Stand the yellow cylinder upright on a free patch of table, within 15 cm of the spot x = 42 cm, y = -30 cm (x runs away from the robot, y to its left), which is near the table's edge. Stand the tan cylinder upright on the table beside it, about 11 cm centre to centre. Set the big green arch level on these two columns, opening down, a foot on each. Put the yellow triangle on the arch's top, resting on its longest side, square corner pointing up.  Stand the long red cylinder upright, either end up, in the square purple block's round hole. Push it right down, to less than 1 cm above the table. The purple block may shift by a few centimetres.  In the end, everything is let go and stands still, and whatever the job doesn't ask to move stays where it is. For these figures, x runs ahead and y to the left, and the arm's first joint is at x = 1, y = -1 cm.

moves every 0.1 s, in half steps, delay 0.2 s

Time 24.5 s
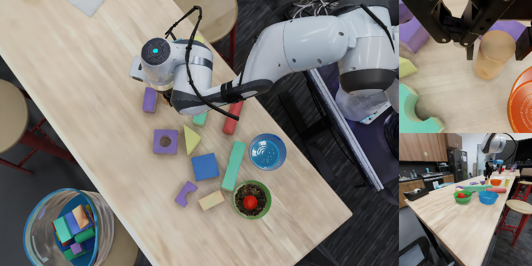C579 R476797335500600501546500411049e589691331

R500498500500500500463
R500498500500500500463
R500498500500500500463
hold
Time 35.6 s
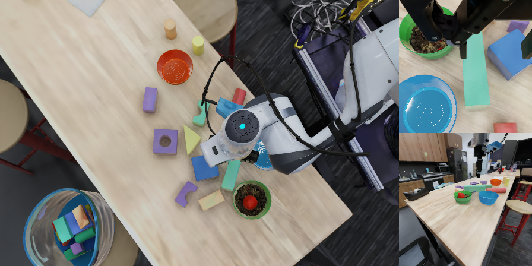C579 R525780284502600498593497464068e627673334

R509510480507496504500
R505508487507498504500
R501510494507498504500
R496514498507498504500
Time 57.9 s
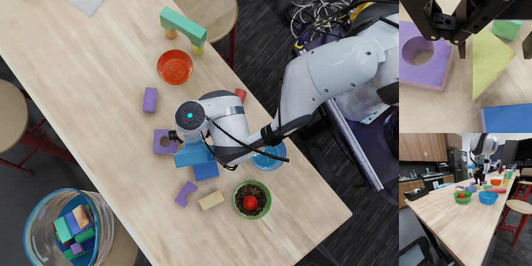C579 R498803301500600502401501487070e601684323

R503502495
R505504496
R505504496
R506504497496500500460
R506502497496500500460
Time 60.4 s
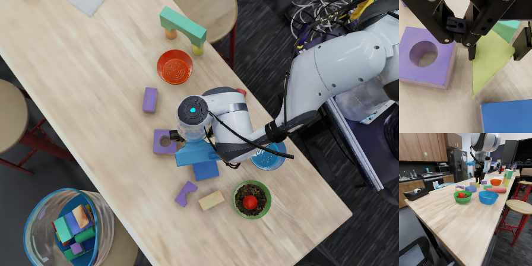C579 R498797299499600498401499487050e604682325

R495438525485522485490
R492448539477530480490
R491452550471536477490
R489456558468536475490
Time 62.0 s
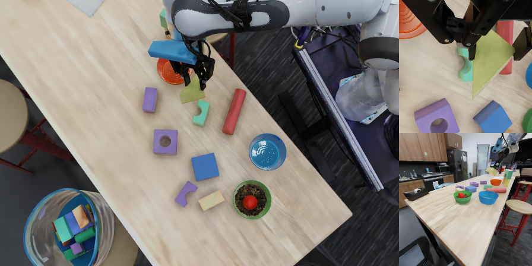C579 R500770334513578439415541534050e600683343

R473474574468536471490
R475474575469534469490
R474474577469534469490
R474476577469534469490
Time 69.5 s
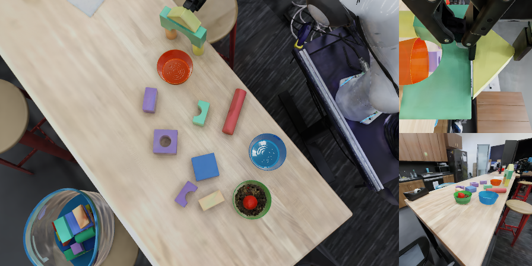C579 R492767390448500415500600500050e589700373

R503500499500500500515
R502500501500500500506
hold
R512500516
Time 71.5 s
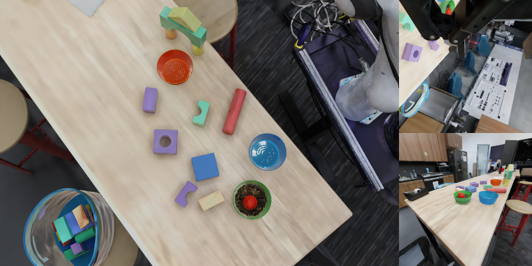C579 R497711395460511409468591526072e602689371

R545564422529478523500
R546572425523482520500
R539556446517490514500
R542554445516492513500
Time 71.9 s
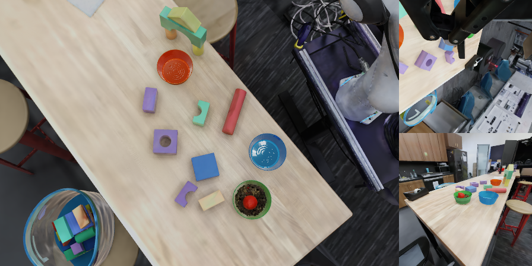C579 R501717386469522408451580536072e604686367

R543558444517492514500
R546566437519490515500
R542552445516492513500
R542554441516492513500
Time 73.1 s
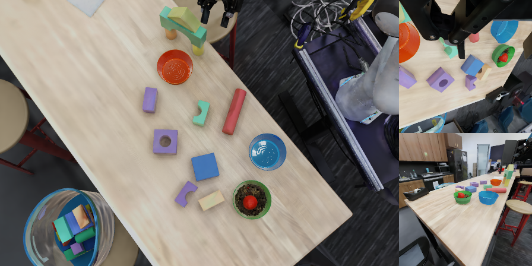C579 R512743365475537411429556543072e615677355

R545558443517490514495
R550568438519488515500
R545552447517490511500
R546552445516490513500
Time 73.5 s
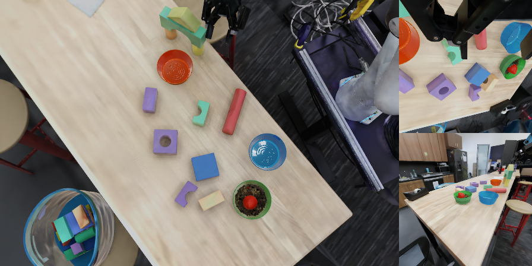C579 R515750358476542412424548544066e619676353

R547556444517490514500
R550566438520488518500
R544552449516490513500
R545554447516488513500
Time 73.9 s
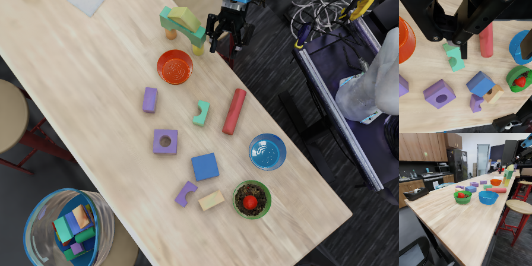C579 R519760350476547415418537544066e624674350

R548556446517488514500
R549566440521488516500
R543552451517490511500
R544554449516488513500
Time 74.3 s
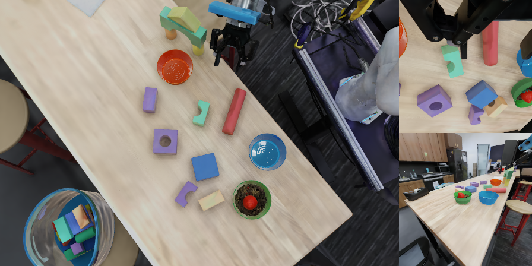C579 R523769343476552418413526542066e628673348

R541556450516488516500
R542564448518488517500
R535550453513492514500
R530546457509492512500
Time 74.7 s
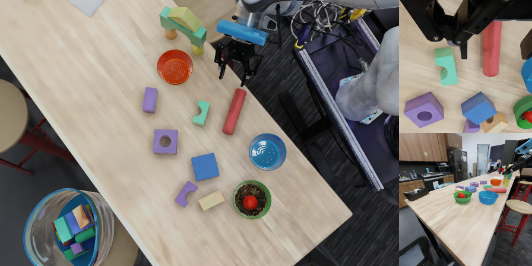C579 R527779337477558422409516539066e631672346

R525540463508494514500
R521538470508494511500
R520534472506496510500
R518526476505496507500
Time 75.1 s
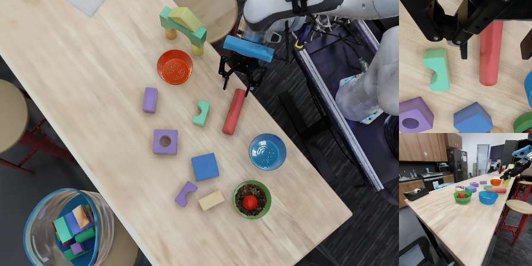C579 R530787332477562425407508535066e632672345

R513518480503498506500
R511514483502498505500
R509514487
R509516487502500505500
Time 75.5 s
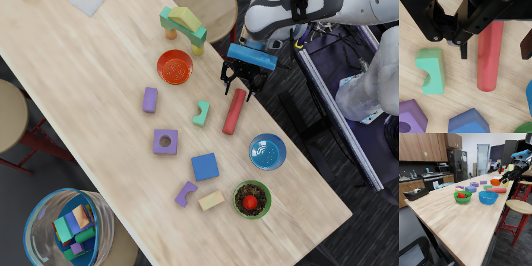C579 R532791329476564427406503533066e632672344

R509520489
R508522486501498503500
R507518488
R506514489
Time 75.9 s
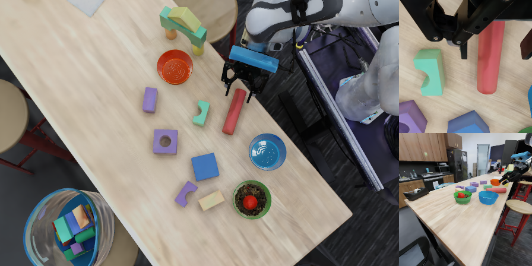C579 R532793329475564427406501533066e632672344

R503512490
R502510492
R502508492
R502508492
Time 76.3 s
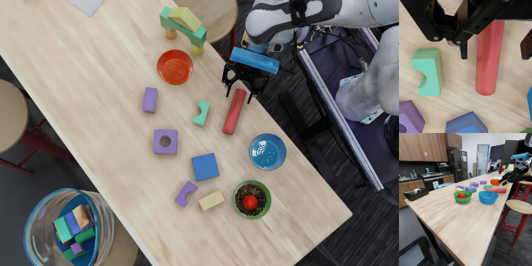C579 R533794329475564427405500532066e632672344

R504508493
R503506495
hold
hold
R500498504
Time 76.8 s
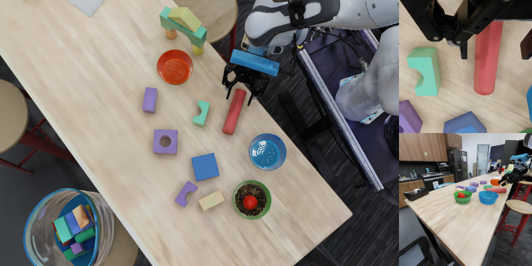C579 R533795327476564427405501532066e631672344

R500498504
hold
hold
hold
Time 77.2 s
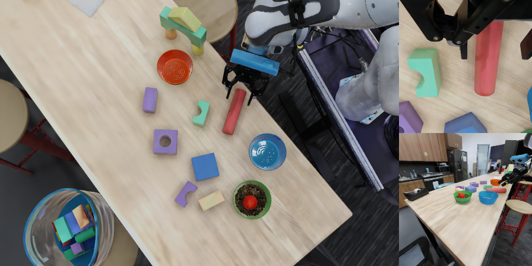C579 R533795328475564427405501533066e631672344

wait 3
R501516498
R501534498
R501534498
R500544500
R498544504
R496542503
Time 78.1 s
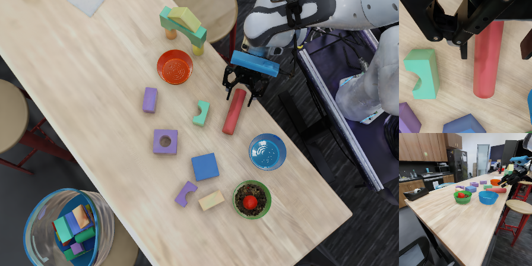C579 R533798327475563427405500532066e629673344

R495536504
R494528503
R491522504
R491520504
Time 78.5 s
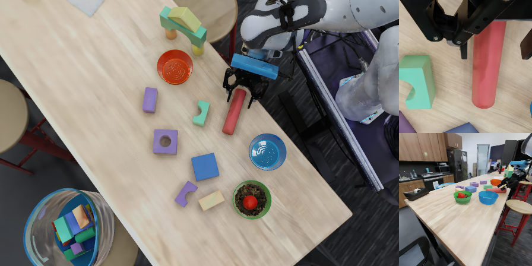C579 R534803327476563427405501532066e624673345

R489522503
R489522503
R489518503
R488514505
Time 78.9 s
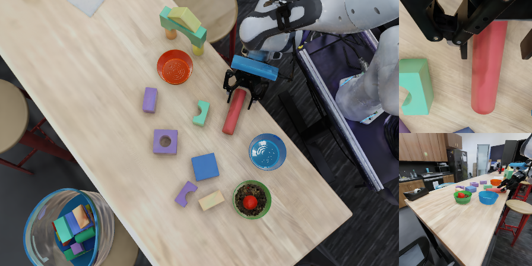C579 R534805327476563427405501532066e622674345

R488508505
R488506505
R488504505
R488504505
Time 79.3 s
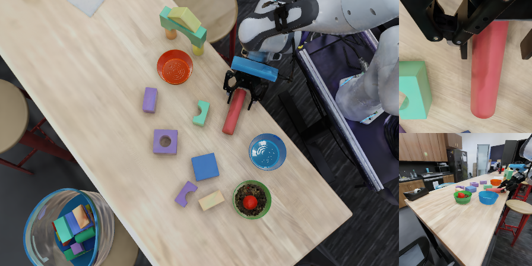C579 R535807327476563427405501532066e621674345

R489504503
R492506502
R496504500502500501460
R498504499500500500460
R500502500500500500460
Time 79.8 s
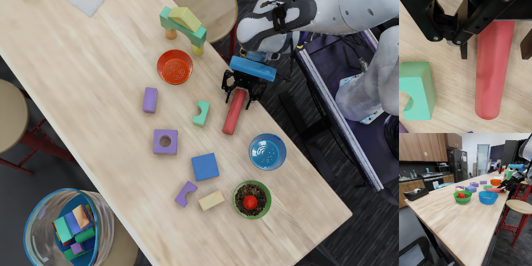C579 R533807328475564427405500532065e620675345

R502500501500500500460
R502498501500500500460
R502498501500500500464
R502498501500500500464
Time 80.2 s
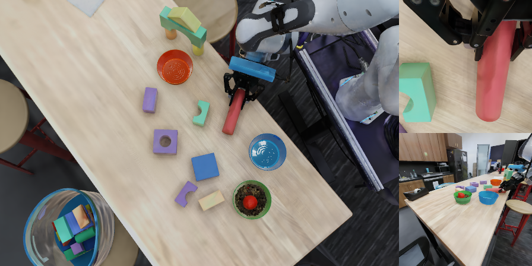C579 R533808327475564427405500532036e619675345

R502498501500500500464
R502478501
R502460501
R493438496510498499490
R486422492521494495490
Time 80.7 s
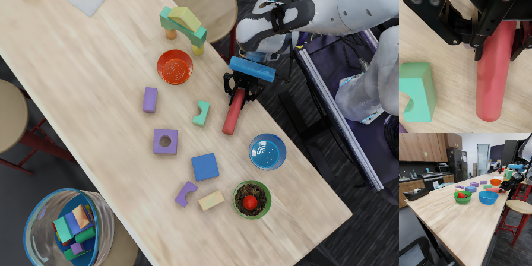C579 R533808328475564427405500532036e619675345

R461412480533490493490
R438410468543488492490
R426420461546488491490
R423436462543490492490
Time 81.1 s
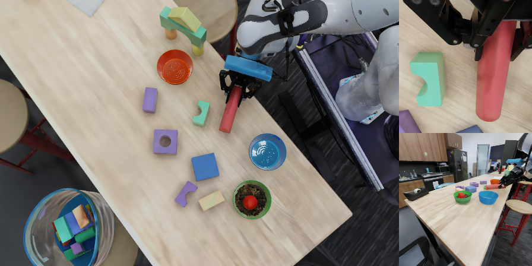C579 R528799327478571433404498529036e626673343

R428452469539492492490
R428462476537492491490
R424468481537492491490
R419474481537492491490
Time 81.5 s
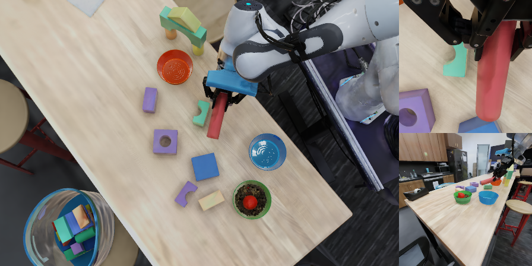C579 R517788321484584449403495522036e628673340

R412474477537492491490
R411474476538492489490
R413472475536492488490
R413470475536492488490
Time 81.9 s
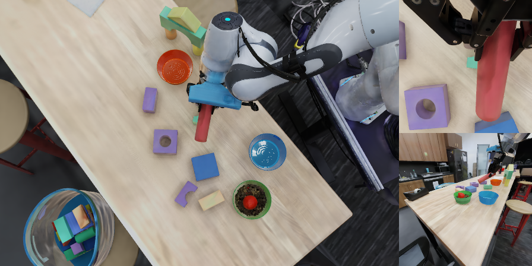C579 R506782317487593464401493516036e622674339

R411468476539492487490
R415470480538492489490
R415472480538492489490
R418478482538494489490
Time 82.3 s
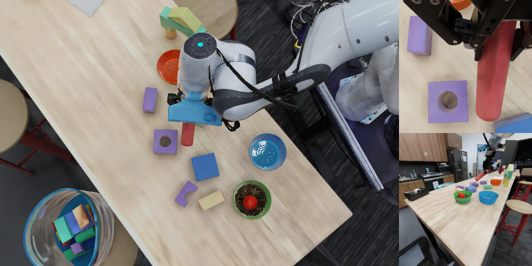C579 R494777313492598481401493509036e613677336

R425480486535494490490
R440486492528496490490
R449492497527498492490
R455496503527498492490
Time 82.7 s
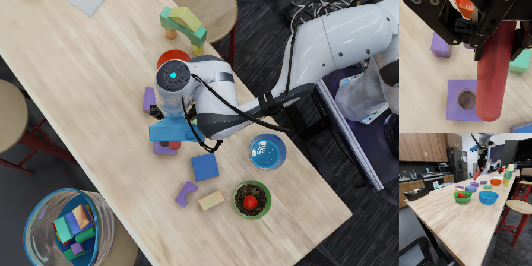C579 R484774308495600497400495502036e602682332

R461498504524498493490
R466496504523500495490
R474496506518502496490
R481498510515502497490
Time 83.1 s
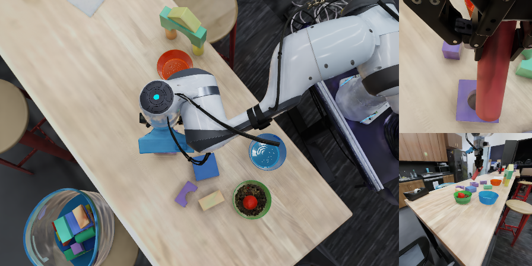C579 R478774306497600507400498499036e595687329

R488502514514502496490
R491504516514502496490
R493506517514502496490
R494502515513502498490
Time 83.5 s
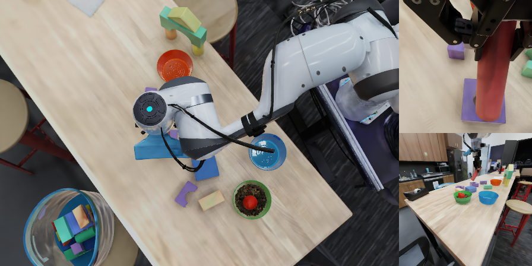C579 R476776305498599511400498497036e591690327

R497496514510504499490
R498492515510504499490
R498488515508504498490
R498488515507504499490
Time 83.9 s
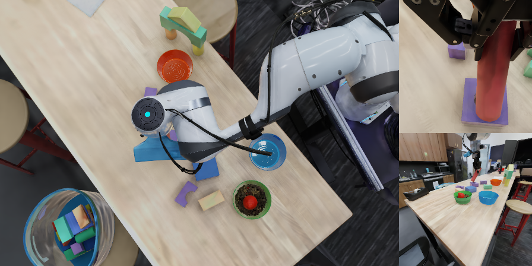C579 R475778305499599514400499497036e590691326

R498488515507504499490
R498490512505502498490
R499494506
hold
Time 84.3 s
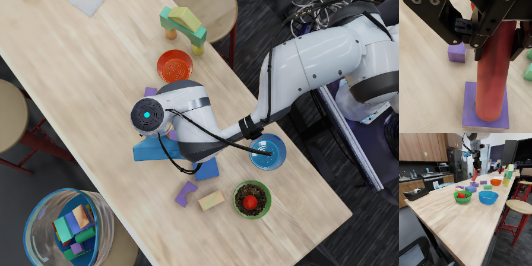C579 R475777307499599516400499498036e590691326

hold
hold
hold
hold
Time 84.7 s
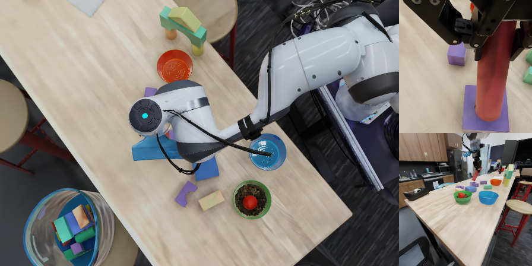C579 R475776307500599517400500498036e589692326

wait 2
R503506499
R503514499
R503520499
R504526502
R503526504
R501524507
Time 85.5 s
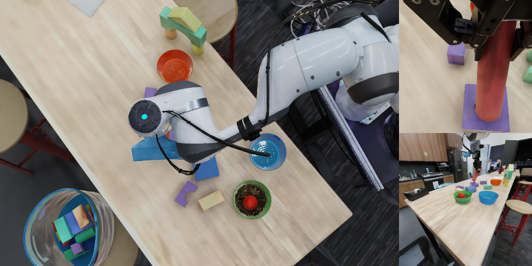C579 R475777307500599517400500498036e589692326

R501520510
R500518512
R499514513
R501514514
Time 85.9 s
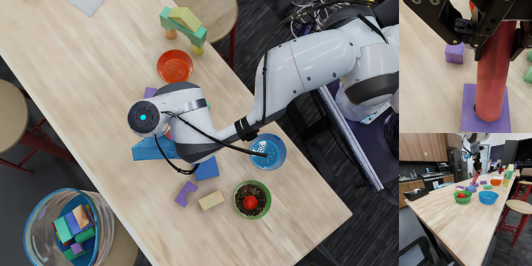C579 R475780308502598518400502498036e588693326

R500512516
R502510517
R502510517
R502508517497498505490
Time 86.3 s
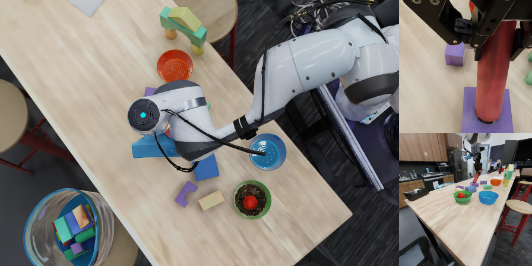C579 R475781310501598518400502499036e588693326

R503506515
R504506514500496504490
R506502510503496504490
R506502506505496503490
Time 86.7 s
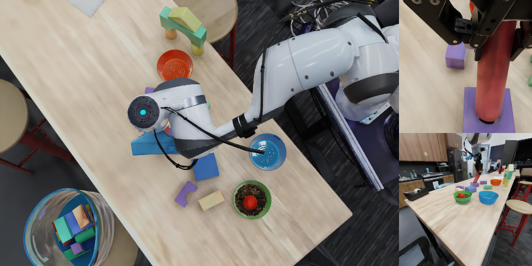C579 R474782312501598518400501500036e588693326

R507500499510496503490
R507500495512498502490
R510500490515498502490
R510500490517500502490
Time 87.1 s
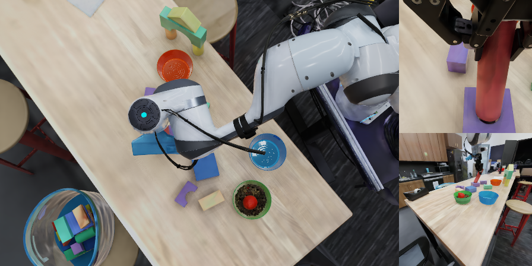C579 R474781313500598522400500499036e588693326

R506502489518500501490
R504502489518500501490
R501502489518500501490
R499500490518500501490
